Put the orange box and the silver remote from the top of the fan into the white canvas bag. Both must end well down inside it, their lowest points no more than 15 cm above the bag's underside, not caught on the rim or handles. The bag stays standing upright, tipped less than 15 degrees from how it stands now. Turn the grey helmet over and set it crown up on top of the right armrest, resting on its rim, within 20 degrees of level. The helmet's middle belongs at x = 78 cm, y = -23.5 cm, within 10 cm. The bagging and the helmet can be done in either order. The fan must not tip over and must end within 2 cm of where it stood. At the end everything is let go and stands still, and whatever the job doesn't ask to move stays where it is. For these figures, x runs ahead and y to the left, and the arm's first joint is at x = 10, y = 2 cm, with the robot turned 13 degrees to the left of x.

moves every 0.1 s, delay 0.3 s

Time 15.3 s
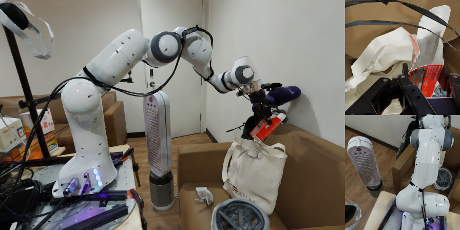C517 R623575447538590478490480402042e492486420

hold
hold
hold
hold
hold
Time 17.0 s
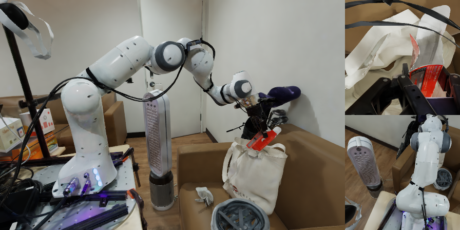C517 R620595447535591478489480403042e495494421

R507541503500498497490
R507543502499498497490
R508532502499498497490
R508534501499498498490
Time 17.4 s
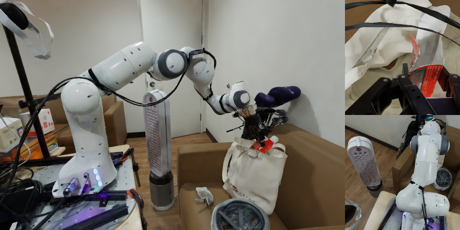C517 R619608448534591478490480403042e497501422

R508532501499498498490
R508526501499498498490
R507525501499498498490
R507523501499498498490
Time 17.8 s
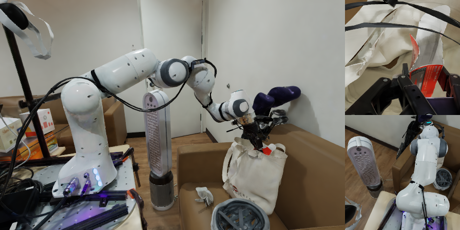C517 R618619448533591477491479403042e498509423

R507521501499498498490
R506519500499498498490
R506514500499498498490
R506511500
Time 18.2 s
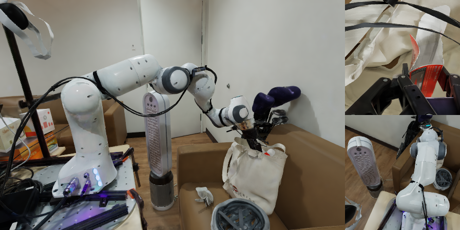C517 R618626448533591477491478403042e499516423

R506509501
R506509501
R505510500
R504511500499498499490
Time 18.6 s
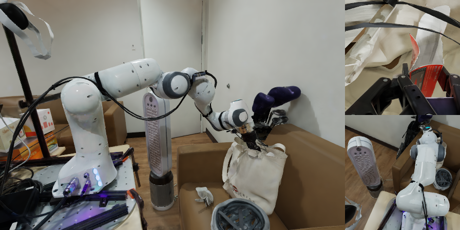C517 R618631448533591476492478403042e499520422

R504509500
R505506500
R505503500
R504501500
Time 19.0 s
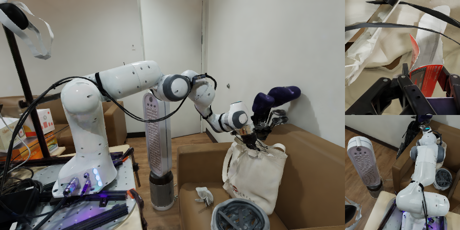C517 R618634448533591476492478403042e499523422

R503500500
R502500500
R502501500
hold
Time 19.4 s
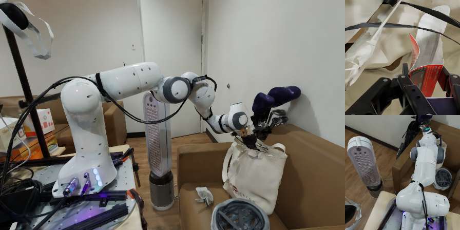C517 R619634448534591477492478403042e499524422

hold
hold
hold
R499499502
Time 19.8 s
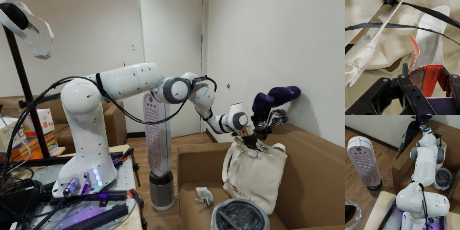C517 R619635448534591476493477403042e499525422

hold
hold
hold
hold
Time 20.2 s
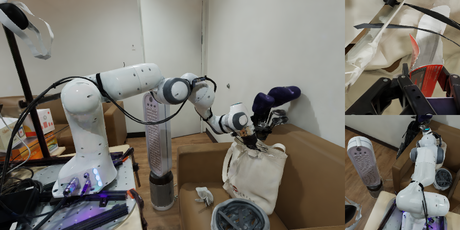C517 R619635448535591476494477403042e499526422

hold
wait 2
R499500499500500500515
R499499499500500500515
R499499499500500500515
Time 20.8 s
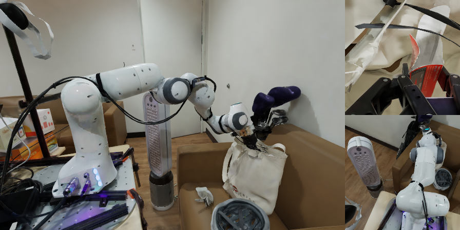C517 R619635448534591476494477403042e499526422

R499499499500500500509
hold
hold
R500489500
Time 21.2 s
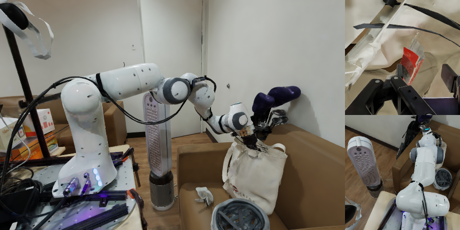C517 R619635448534591476494477403057e499526422

R501479500501501499500
R502463500502501498500
R502449500502502498500
R501439500502502498500
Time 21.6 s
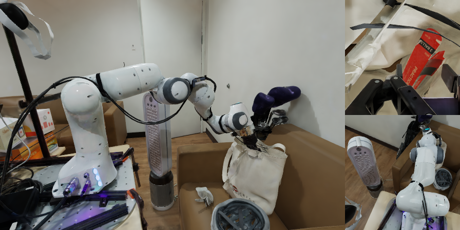C517 R620634448535591476493477403058e499524422

R499433500502502498500
R492430498
R485429496
R477437493
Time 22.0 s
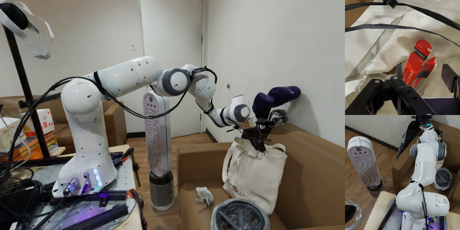C517 R623621448537590477492479403058e499515422

R471446491
R473466491
R478482493
R485494495
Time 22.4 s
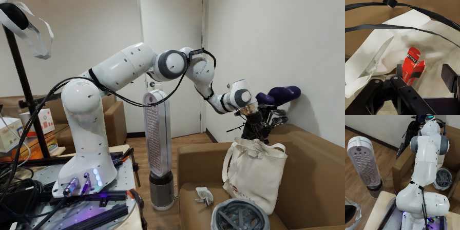C517 R623601448539590479490481402058e496500422

R490499496
R494499498
R497498499
R499496501
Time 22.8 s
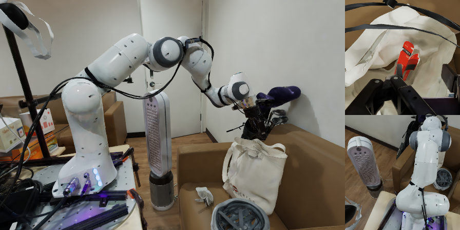C517 R618595447537591479490481402058e493490422

R500496501
R501497501
hold
hold
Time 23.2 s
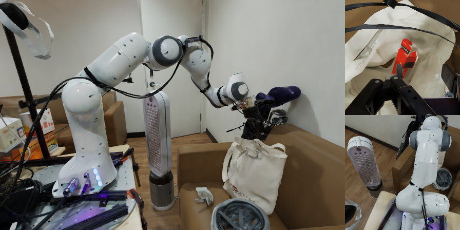C517 R616595446536590478491480403058e493489422

hold
hold
R501501501501501499500e500500500
R499499504503503499500e500499499
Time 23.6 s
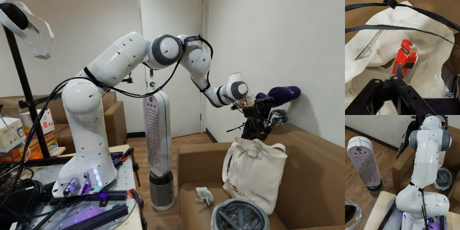C517 R616594446537590478491480402058e492488422

R497498508504504499500e499497499
R494495514507506499500e498494498
R490492521509508500500e497490497
R485489528512510500500e496487495
R482486534515512501500e494484494
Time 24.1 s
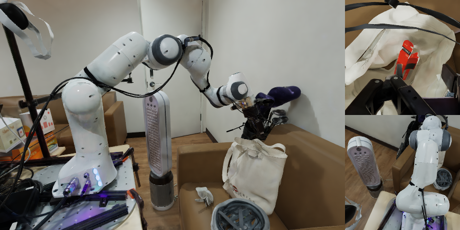C517 R617594447538590479488482402058e492488422

R479482538517514501500e494481492
R476478542519516502500e493478490
R473475545521518502500e492476488
R470470549523520503500e490474487
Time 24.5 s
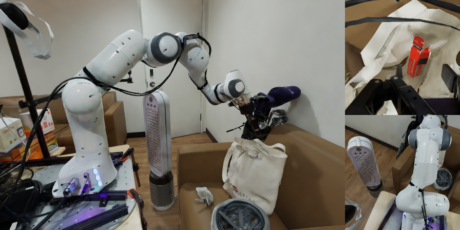C517 R614591455538591484478492403058e491485422

R467466552524521504500e488472487
R464461554525522504500e486471486
R460456556525523505500e484470486
R456452557525523506500e482469485
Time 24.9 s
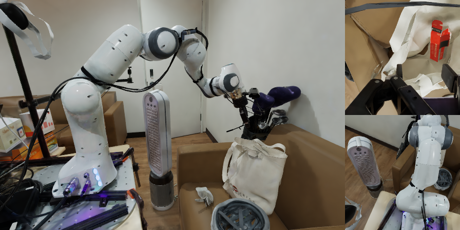C517 R607584470536593495462510408058e488480420

R452448558525524507500e480468485
R449445558525524508500e478468485
R445442557525524509500e476467484
R441440555524524509500e473467484
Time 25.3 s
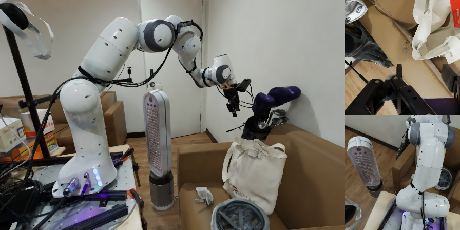C517 R596572488534594509442529424058e484472418

R438438552523524510500e471468484
R434438549522524511500e469468484
R430439546521523512500e467469485
R428441542519523512500e465470485
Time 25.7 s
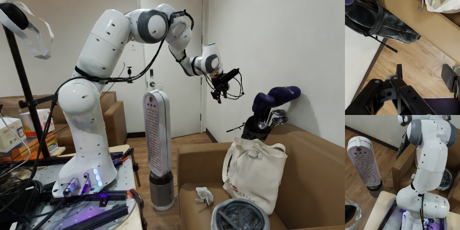C517 R579555509532592524425540448058e477463415

R425443538518523512500e463472486
R424447534516522512500e461473486
R423451530515522512500e460475487
R423456526514521512500e458477488
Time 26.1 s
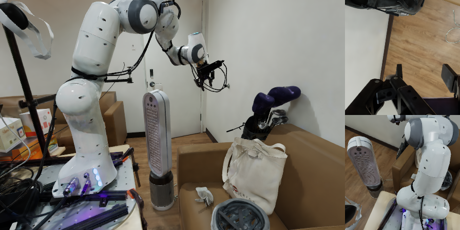C517 R557538526529589536412539474058e467455413

R423461522513521512500e457479489
R424467517511521512500e456481490
R426472513509520511500e456483491
R429477510508520510500e456485492
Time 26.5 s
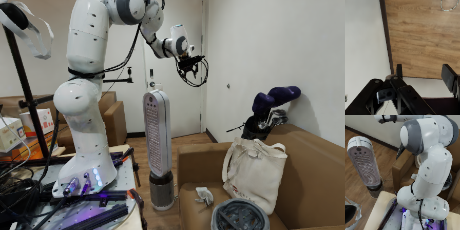C517 R532525539526586543405530498058e457449411

R432483508507520509500e456488493
R436488505507519508500e457490494
R440492503506519508500e457492495
R444495502505518507500e459494496
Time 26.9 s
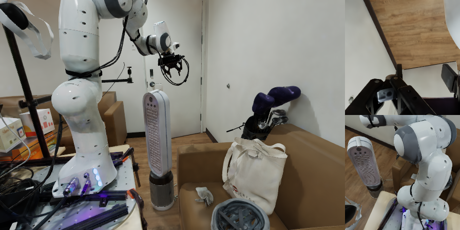C517 R506519545524586546403518518058e445444409

R448498501505517506500e461495497
R453499500504516505500e462497497
R459502499503515504500e464498499
R467504497503514503500e465500500
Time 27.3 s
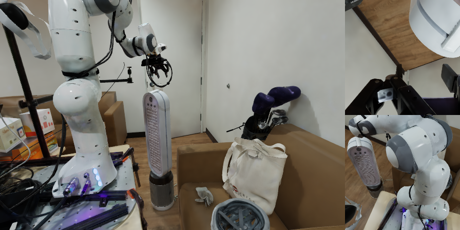C517 R485521547525586545407509534058e434442408

R473504498503513503500e468501501
R478502499503512502500e471501501
R482499501503511501500e475502501
R487496503503509501500e479502501
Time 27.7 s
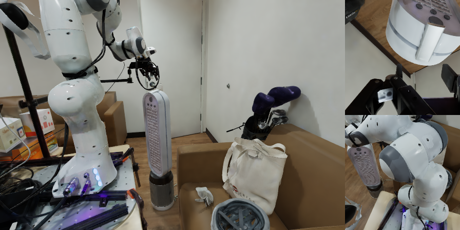C517 R469526546526587542411504546058e426441408

R491493504503507501500e483502502
R497490506503505500500e487502501
R501487508504504500500e491501501
R503485509504502500500
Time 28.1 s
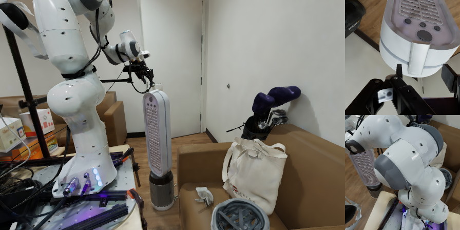C517 R462531543528588539416502554058e420442408

R503483510504502500500
R503483510503501500500
R503482511503501500500
R502483510
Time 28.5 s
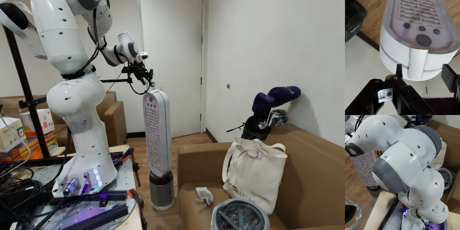C517 R461532543529588539418502557058e418442408

R501487508
R500492505
R500497501
hold
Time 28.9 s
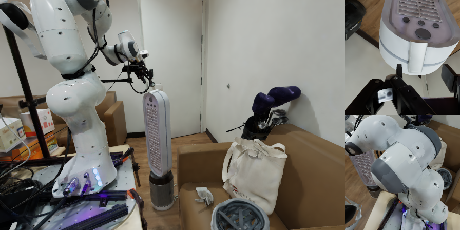C517 R462529544529587541418500558058e417442408

R500502498
R500502498
R500502498
hold
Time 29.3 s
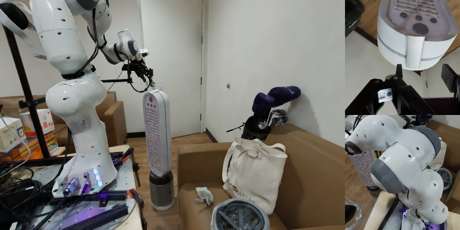C517 R462528546529586542419500558058e417442408

hold
hold
hold
hold
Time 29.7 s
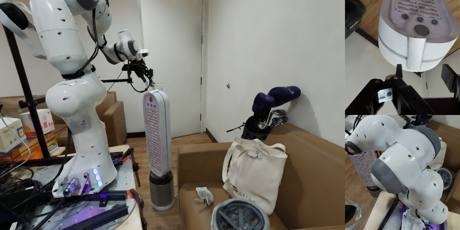C517 R462528545529587541418501558058e417442408

R502507503502500501500
R504515505503499502500
R506522507505499502500
R505522508506499503500
R504524509508499504500
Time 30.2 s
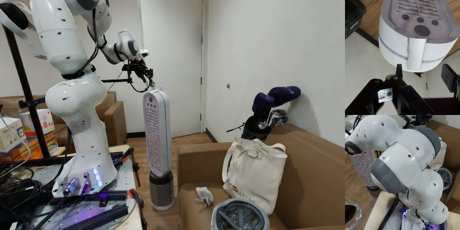C517 R462529545529587540418501558058e418442409

R502521509508499504500
R501521509507499503500
R503520509506499500500
R504517510505500499500
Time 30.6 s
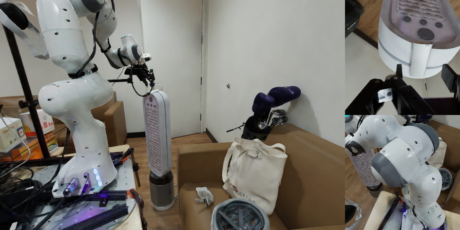C517 R464535546527586542418498557058e421443412

R505514510505500498500
R505511510505500498500
R505508510505500497500
R504506509505500498500
